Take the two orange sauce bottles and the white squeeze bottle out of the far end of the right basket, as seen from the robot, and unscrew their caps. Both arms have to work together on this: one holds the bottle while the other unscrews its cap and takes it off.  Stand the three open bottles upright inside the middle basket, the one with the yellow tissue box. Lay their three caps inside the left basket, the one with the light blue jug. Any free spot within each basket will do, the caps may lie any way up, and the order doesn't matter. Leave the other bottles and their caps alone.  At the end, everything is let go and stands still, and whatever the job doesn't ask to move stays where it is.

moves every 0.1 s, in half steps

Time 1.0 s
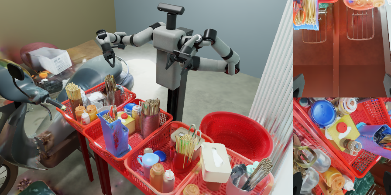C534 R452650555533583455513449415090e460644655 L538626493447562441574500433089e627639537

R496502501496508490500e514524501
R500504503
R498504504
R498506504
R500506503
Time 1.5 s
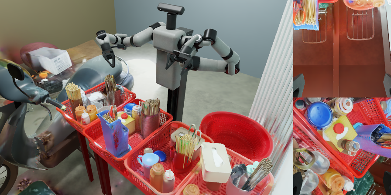C534 R452650555534581453510447416090e461646655 L538626493447562441574500433089e627639537

R499504501
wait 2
R493500498500504497500e501502499
R474494491498512491500e499506493
R447488483495522486500e495510486
R417482473491534481500e491516475
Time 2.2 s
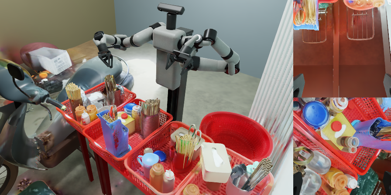C534 R446650553537578449496447415090e460648652 L538626493447562441574500433089e627639537

R399484465490542474500e488518465
R385490458489546467500e484520455
R378500451491550460500e479518444
R379512439494550454500e477516432
R391530429500548452500e475512421
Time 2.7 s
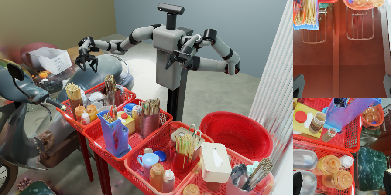C534 R417653541537562431443456430090e456652639 L538626493447562441574500433089e627639537

R408548413506544449500e474504411
R433564399514538450500e473494401
R464576388524534455500e476484392
R494580382533528462500e479472387
R522582384540522470500e485458384
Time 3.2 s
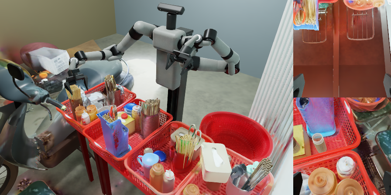C534 R408676515541562434414503449090e451649614 L538626493447562441574500433089e627639537

R537578397548518481500e491448385
R544568417551514494500e498438389
R540554440555514507500e506432396
R527540465556512517500e514428402
R511522485552512528500e520428412
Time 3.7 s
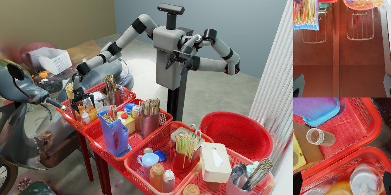C534 R418696502534588467408525470090e452634588 L538626493447562441574500433089e627639537

R492502500548512535500e524430425
R478484509542512538500e526436436
R469472514533510537500e527444449
R469468514525508534500e523454463
R471470513518506529500e517466474
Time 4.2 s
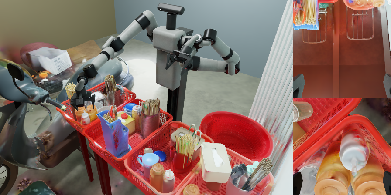C534 R414694506506600496401505485090e457621575 L538626493447562441574500433089e627639537

R478476509512504519500e512480484
R486486502504502510500e505490493
R493494501
R496500501
R496498501
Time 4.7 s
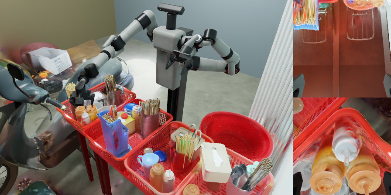C534 R413692506500600499401500486090e459619573 L538626493447562441574500433089e627639537

R494498500
R497498500
hold
hold
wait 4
R499512499500500500463
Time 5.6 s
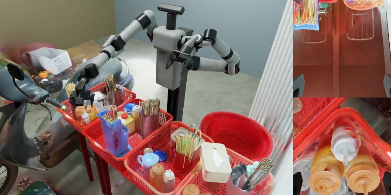C534 R412692506499600499401499487082e459619573 L538626493447562441574500433089e627639537

R497524497500500500463
R495530497500498500478
R500536494
R502526496
R503524497
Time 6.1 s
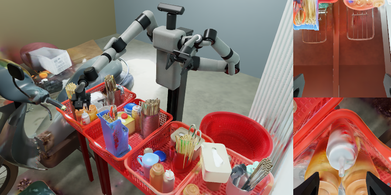C534 R411697506499600499401499487052e461621570 L538626493447562441574500433089e627639537

R499526496
R499532499
R504536499
R504526496
R503520497
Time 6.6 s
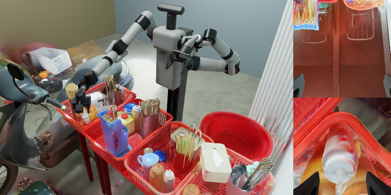C534 R410703506498600499401498487052e463623567 L538626493447562441574500433089e627639537

R501520499
R504516499501498499460
R504512502501498499460
R506506497500498497464
R504508502500498497479
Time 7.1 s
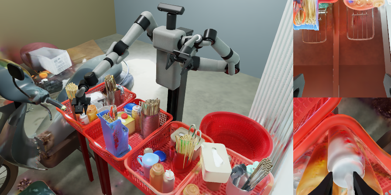C534 R410704505498600499401498488022e464625566 L538626493447562441574500433089e627639537

R503510503501498499479
R504508502501498499479
R503508503
R503508503
R504492504
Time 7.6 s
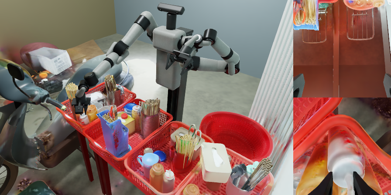C534 R411704505498600499401498486022e464624566 L538626493447562441574500433089e627639537

R505474509
R501440507
R491414505
R486386496e473452535
R490378495e477448531
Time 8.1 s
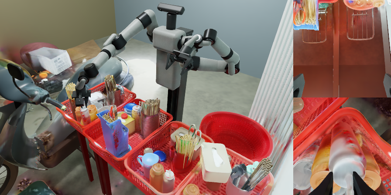C534 R413689506500600500401500485021e460614571 L538626493447562441574500433089e627639537

R493382501
R493382501
R517386501
R541392501
R566410505
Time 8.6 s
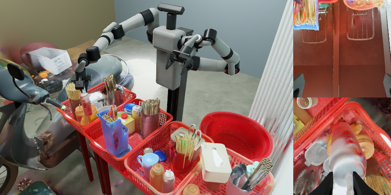C534 R419664507499600501401500486021e458601577 L538626493447562442574500433089e627639537

R576422510
R581430513e502440533
R581430513e510440526
R573426510
R570432507
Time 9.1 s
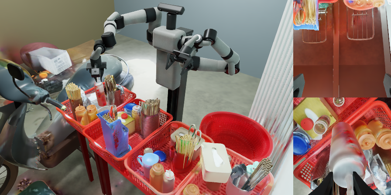C534 R441649510501600501401501486021e459588583 L538626493447562442574500433089e627639537

R556448509
R545452505
R517468501497502505490
R506486500
R497494500
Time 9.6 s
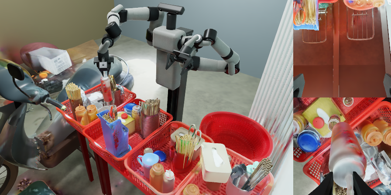C534 R448642511499600500401499485021e464580585 L538626493447562442574500433089e627639537

R500496500
R500494500
R500494500
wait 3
Le500500500
L496500498504500504500e499502499
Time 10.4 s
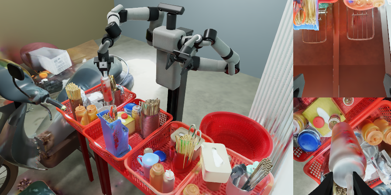C534 R448642512499600500401499486021e464580585 L537626493447562442574500433089e627639537

L493498495509500508500e499504496
L490498495516500512500e496504493
L486492494518500517500e495506491
L485488489522498521500e493510490
L482486489527498524500e492510488
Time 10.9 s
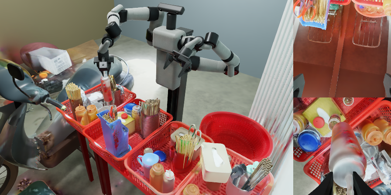C534 R449642512499600500401499486021e464580585 L534626491441564451574519435089e626641535

L480484486532500527500e491510487
L477482483535500530500e491512484
L477480480536498532500e488514484
L476478479538498533500e487516482
L473478473542498535500e484516479
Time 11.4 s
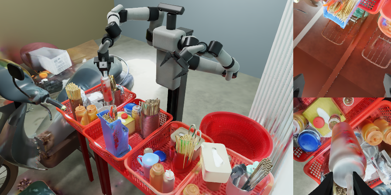C534 R449642512499600500401499486021e464580585 L528624487425560472564557449089e623644531

L472476472545498535500e483516478
L470474470548498535500e480516475
L468476467550498535500e477516475
L467478463552498534500e476516473
L464482463553500533500e474516475
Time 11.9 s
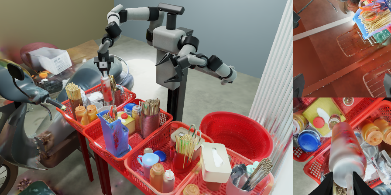C534 R449642512499600500401499486021e464580585 L519621479410543495544589486089e618649525

L461486462555500531500e473514473
L457490464555500529500e472514474
L452496468557502524500e469514474
L446502473557502522500e466512474
L442508477557502519500e466510474
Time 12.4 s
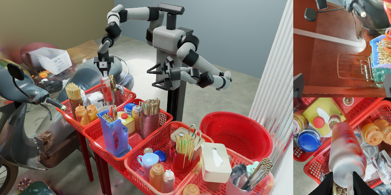C534 R449642512499600500401499486021e464580585 L506623471403522514525590535089e611652519

L437514484557506516500e465508475
L433522491556506512500e463506474
L428526500554506506500e463504477
L426528513551510503500e463502477
L427532520550510498500e462500478
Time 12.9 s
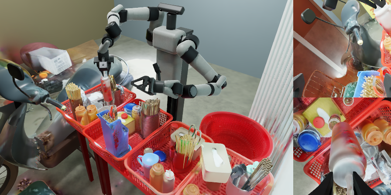C534 R449642512499600500401499486021e464580585 L487633472404507528526563573089e602653513

L428536530546510494500e464498481
L428536540541512492500e464496481
L434538546539512489500e466496483
L439538552535512488500e468494486
L446538557532512488500e470494487
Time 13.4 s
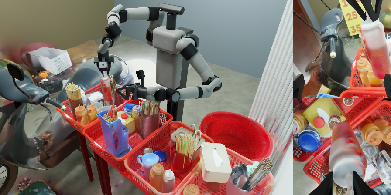C534 R449642512499600500401499486021e464580585 L471645485409504541540530586089e594653509

L452538557529512485500e472494487
L459536556525512486500e474494489
L464532553521510487500e478492490
L472530547518508487500e481494493
L479524540513508488500e483494493
